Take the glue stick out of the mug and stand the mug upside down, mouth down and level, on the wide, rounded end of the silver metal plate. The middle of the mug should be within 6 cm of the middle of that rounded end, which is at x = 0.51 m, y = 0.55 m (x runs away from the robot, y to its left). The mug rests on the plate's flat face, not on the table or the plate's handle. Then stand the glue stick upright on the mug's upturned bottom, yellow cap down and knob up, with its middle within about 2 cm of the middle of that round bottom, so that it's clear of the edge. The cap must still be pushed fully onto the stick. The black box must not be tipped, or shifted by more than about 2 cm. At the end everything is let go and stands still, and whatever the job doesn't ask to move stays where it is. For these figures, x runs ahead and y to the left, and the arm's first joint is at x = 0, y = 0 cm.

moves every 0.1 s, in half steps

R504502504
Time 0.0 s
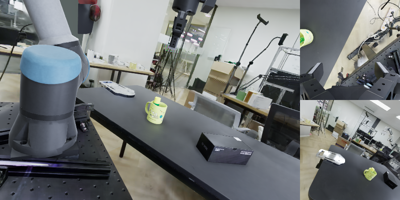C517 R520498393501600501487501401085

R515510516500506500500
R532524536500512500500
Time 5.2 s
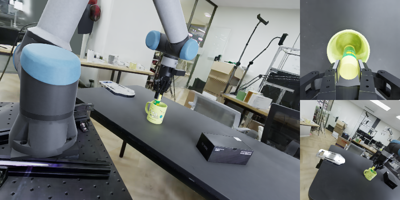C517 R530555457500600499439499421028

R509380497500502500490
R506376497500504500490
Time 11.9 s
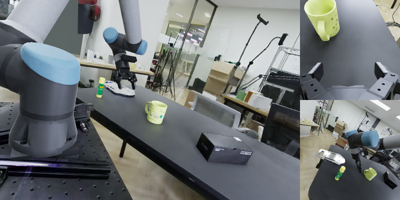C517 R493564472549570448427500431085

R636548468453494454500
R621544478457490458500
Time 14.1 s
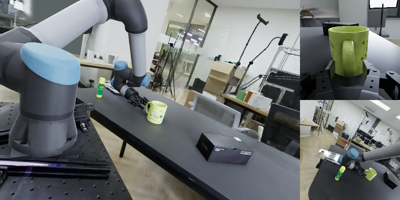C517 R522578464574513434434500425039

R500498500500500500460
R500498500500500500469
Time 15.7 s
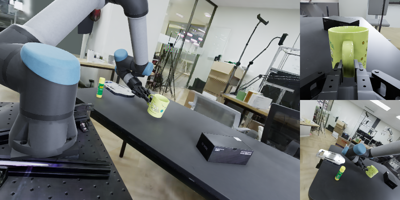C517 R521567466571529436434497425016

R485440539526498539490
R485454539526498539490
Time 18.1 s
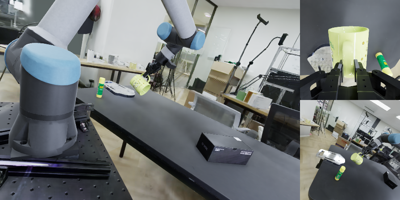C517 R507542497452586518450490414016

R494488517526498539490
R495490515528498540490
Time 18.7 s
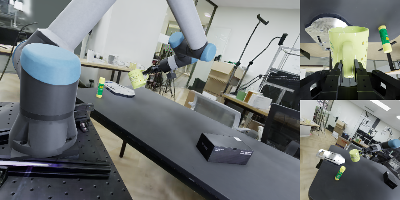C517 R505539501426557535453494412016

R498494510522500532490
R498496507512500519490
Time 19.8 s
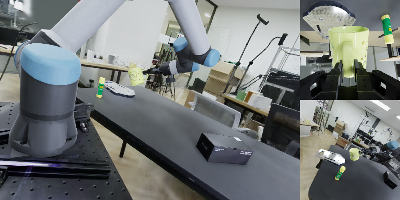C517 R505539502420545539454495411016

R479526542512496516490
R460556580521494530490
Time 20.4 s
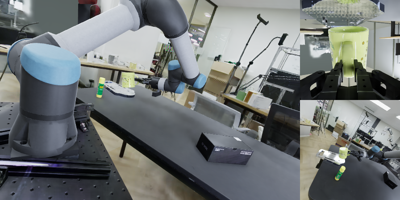C517 R494558524411515544456500410016

R478538532506502509490
R491512508
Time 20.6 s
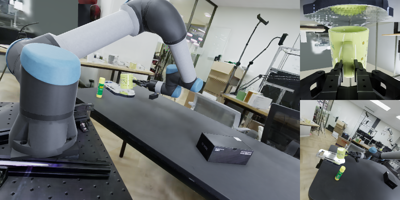C517 R493561527411512545455500411016

R496502501
R496500499
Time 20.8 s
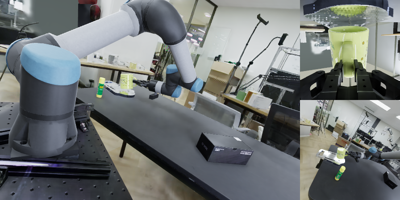C517 R493561527411512544455500411016

R496500499
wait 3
R499506499
R500514500
R500518500
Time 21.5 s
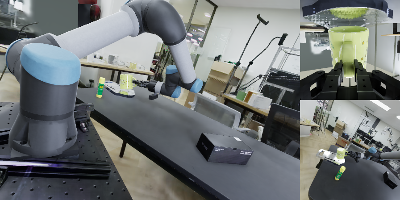C517 R493562527411512544455500410016

R501518499
R507516496
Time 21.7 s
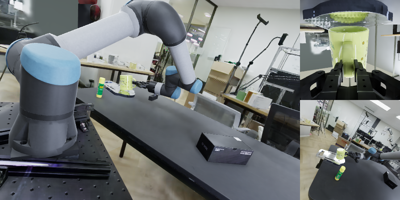C517 R493563527411512544455500410016

R513516493
R516518493
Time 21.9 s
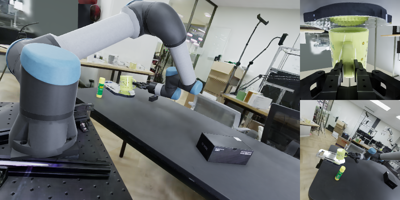C517 R493564526411512544456500410016

R516518493
R514518492
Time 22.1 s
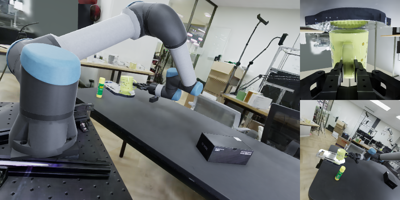C517 R494566526411512544456500410016

R513516493
R513516493
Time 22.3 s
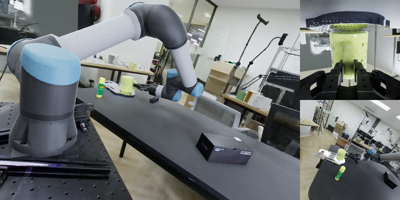C517 R495567525411512544456500410016

R511516495
R511516495
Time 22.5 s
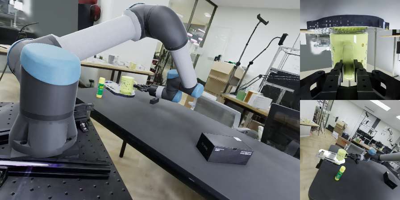C517 R496568525411512544456500410016

R510514496
R509512497
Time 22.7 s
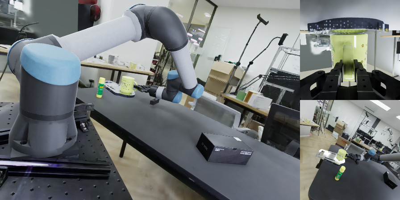C517 R496568525411512544456500410016

R506510497
R506506497500502500540
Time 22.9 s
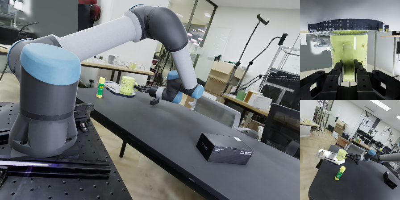C517 R496569525411512544456500410016

R506504497500502500540
R504504499500500500540
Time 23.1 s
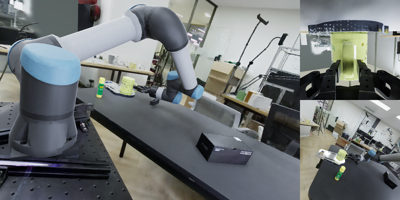C517 R497569524411512545455500411033

R504500499500500500540
R513492493500500500540
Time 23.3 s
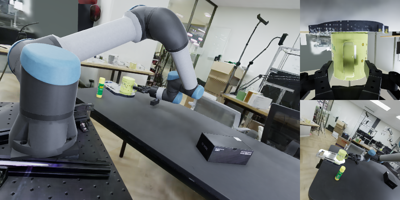C517 R497569524411512544456500410052

R521486488499500501533
R550462477500500500521
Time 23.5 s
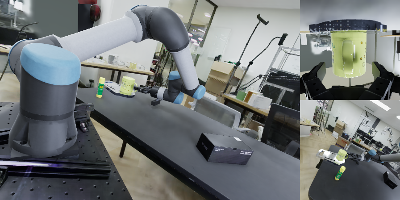C517 R499568523411512544455499410081

R570444466500500500508
R577438462
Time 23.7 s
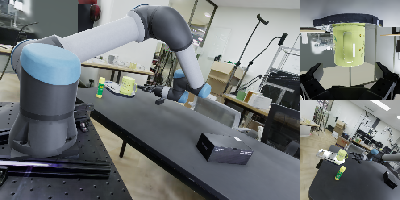C517 R506563520411512544455499411085

R568442467
R564448471
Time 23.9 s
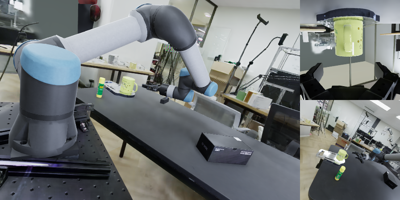C517 R511559517411512544455499411085

R564446471
R541462482
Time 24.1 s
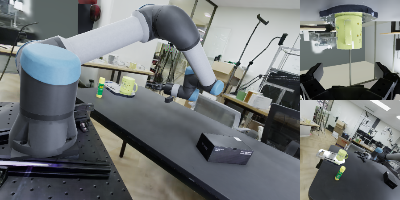C517 R516556515411512544455499411085

R519478493
R501492501
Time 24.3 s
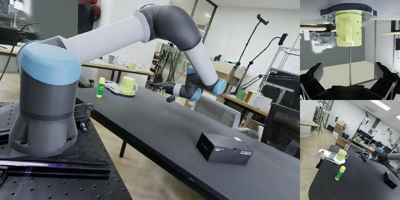C517 R518554514411512544455499411085

R500492500
R500494500
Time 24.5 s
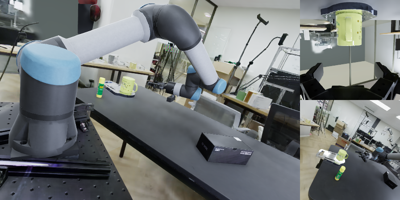C517 R518553514411512544455499411085

hold
hold
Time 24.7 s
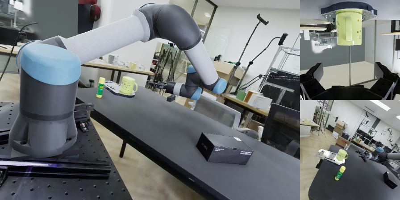C517 R518553514411512544455500411085

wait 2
R493504498
R473512492499498499500
R442526483499496496500
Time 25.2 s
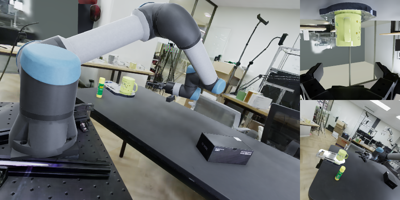C517 R516554513411513544456500410085

R407536473499494496500
R380544460499492496500
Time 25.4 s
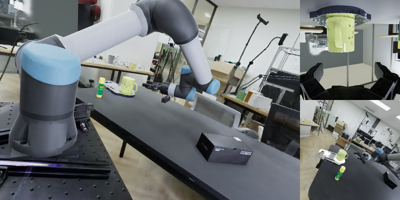C517 R507558510410514542458500409085

R361546448497492497500
R347548436497490494500
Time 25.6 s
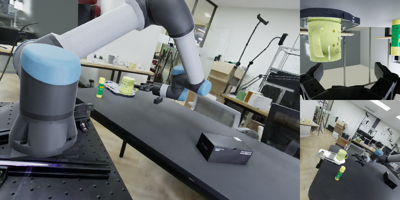C517 R498561507410515540459500409085

R339544425497490494500
R342540417497490494500
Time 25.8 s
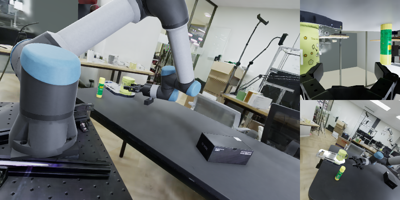C517 R480566498409518537463500407085

R353532414496492496500
R373524423496494496500
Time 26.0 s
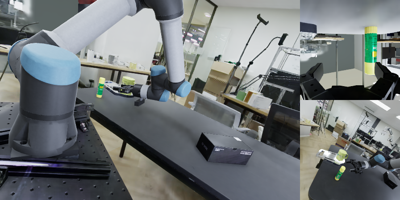C517 R467569491408519534465500406085

R399516436499496496500
R436510459
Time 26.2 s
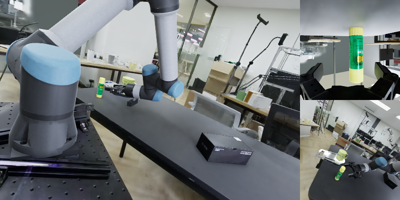C517 R460570486408521533466500406085

R471504481
R490502496
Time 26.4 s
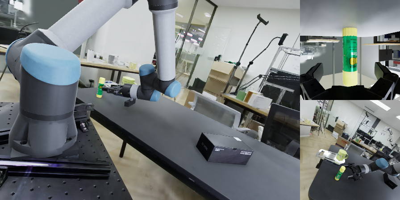C517 R457571484408521533466501406085

hold
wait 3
R487504504
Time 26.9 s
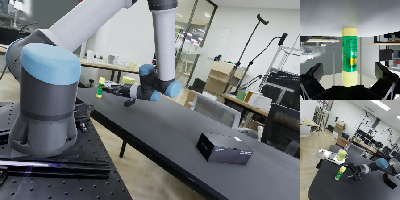C517 R457571484408521533466500406085

R477508508
R479508507
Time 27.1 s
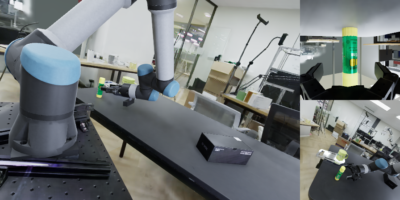C517 R455571485408521533466501406085

R479510504
R477510505
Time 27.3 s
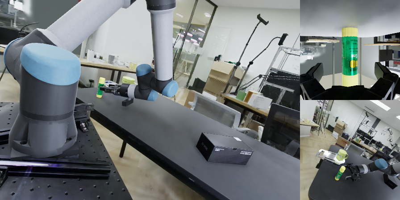C517 R453571485408521533466501406085

R472510508
R473510507
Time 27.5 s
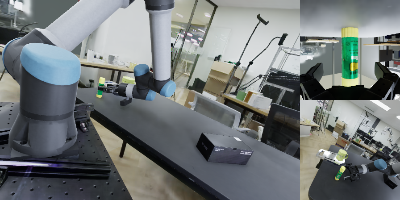C517 R451572486408521533466501406085

R477508505499498501487
R479508504499498501487
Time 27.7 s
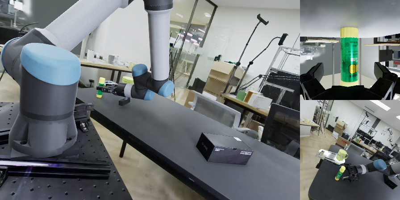C517 R449572486408521533467501406078

R487504504499498501476
R493502501499500501487
